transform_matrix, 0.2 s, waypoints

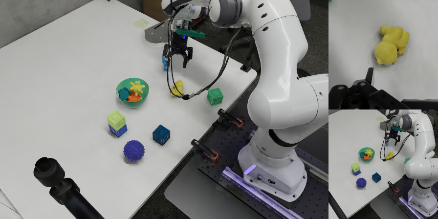R 543 -234 93, -32 56 -76, 52 78 35, 87. Camera 2 508 955, 39 -47 -79, -77 -64 0
matrix: -0.791 0.521 -0.321 0.543 0.283 0.776 0.564 -0.234 0.543 0.355 -0.761 0.093; gripper: 0.087

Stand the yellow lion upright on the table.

matrix: -0.590 0.672 -0.448 0.533 0.432 0.731 0.528 -0.224 0.683 0.118 -0.721 0.082; gripper: 0.088
